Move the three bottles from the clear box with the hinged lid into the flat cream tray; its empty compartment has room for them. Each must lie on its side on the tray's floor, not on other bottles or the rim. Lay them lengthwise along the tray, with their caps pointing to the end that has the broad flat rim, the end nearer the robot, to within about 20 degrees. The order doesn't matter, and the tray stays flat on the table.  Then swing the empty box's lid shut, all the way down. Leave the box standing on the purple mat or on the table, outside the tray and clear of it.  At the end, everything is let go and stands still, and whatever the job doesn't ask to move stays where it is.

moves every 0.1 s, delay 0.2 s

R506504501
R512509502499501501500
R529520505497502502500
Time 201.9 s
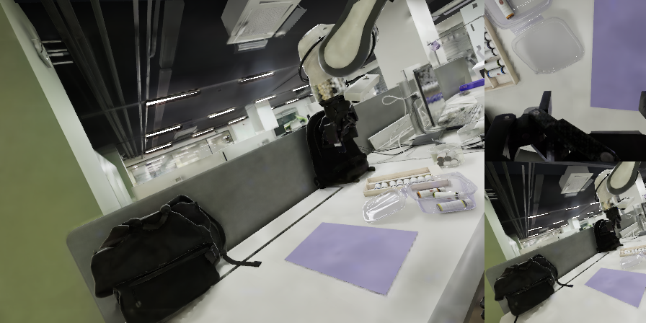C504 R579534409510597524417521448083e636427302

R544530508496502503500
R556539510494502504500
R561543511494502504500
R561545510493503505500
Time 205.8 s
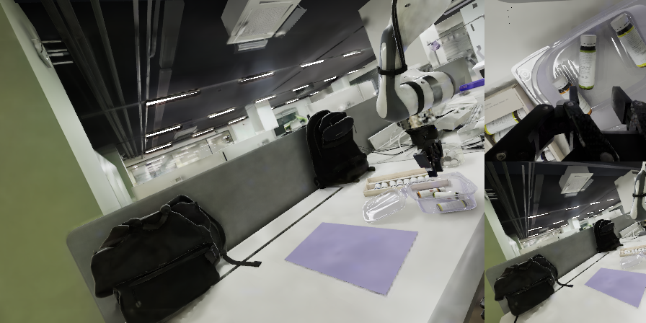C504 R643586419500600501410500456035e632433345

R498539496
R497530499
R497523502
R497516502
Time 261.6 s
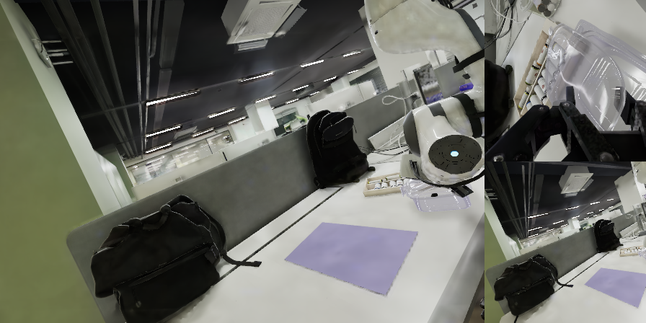C504 R634585407550548572509580441041e620436347

hold
hold
hold
hold
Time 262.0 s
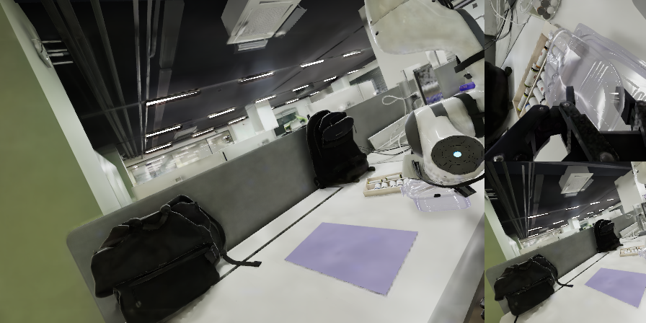C504 R635585406551548572509580440041e620436347

hold
hold
hold
hold
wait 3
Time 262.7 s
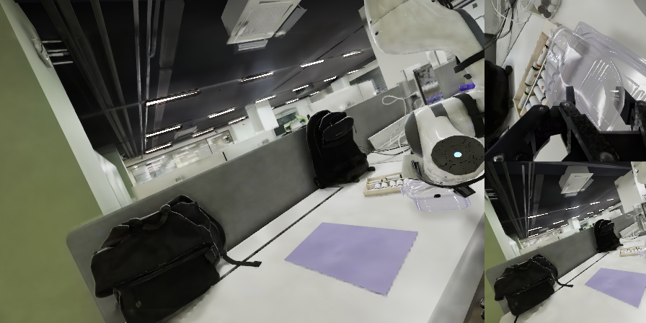C504 R635585406550547572510580441041e619436347

R499499497
R498499495
R493498489
R489498483
R486495478500502500500
R485492475499503500500
R485485475497506501500
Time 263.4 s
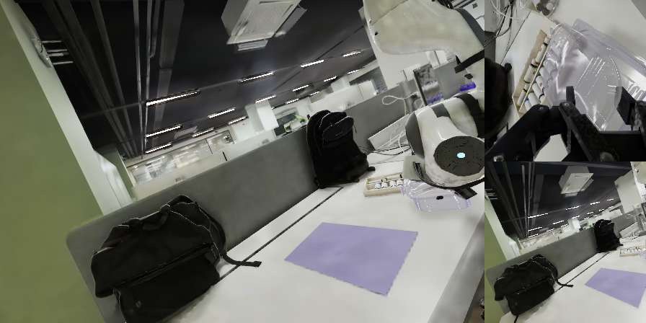C504 R633585404550548572510580440041e618436347

R486477477495508503500
R487469480493509504500
R488463484492509506500
R491465488493507506500
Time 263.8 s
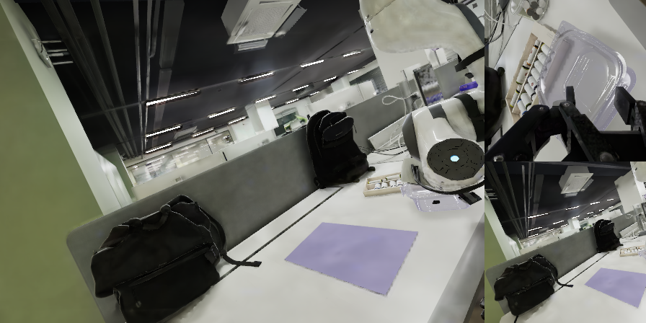C504 R629585396554551567505578437041e617434342

R493469491495505505500
R496478493497503503500
R497487494498501502500
R496493495
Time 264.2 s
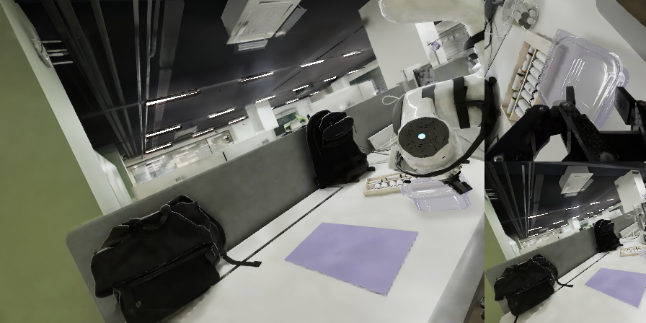C504 R627577394557557560497574433041e621429328

R495496495497500502500
R495496496497500502500
R494495497
R496494499
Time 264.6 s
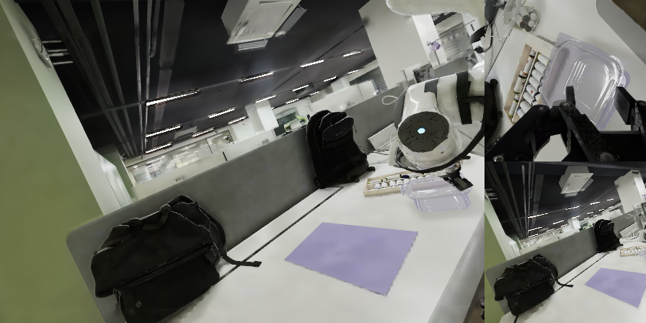C504 R627576393557557559496574433041e622428324

R497494500
R500495500
R502498499
R502500499
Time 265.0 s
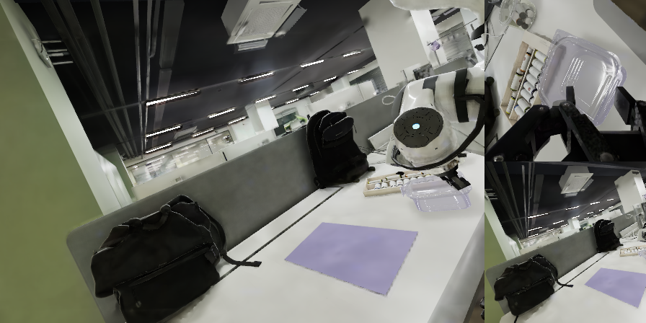C504 R626575392556559558495573431041e623428321

R502502499
R501502500
R500502501
R500502501
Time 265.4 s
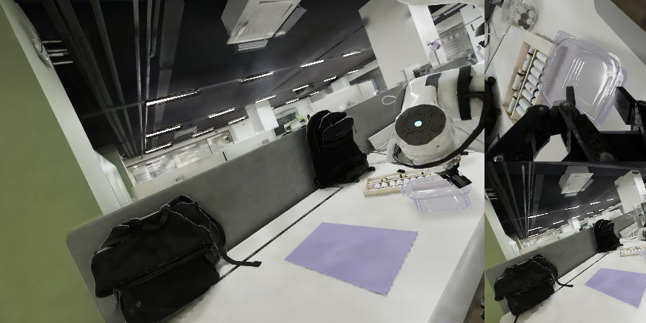C504 R626574392556559559495573432041e624428319

R499502501
R499502501
R499502501
R499502501
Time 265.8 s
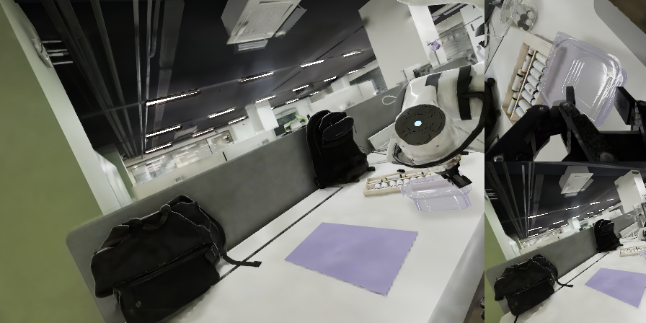C504 R627574392556559558495573431041e624428319

R499502501
R499502501
R499502501
R499502501
R499502501
R499502501
R499502501
R499502501
R499502501
R499502501
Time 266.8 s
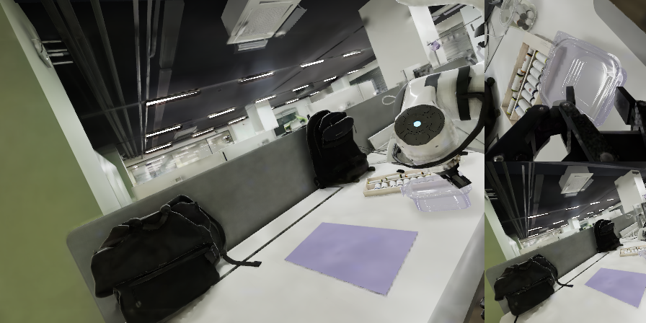C504 R626574392556559558495572431041e624428320

done
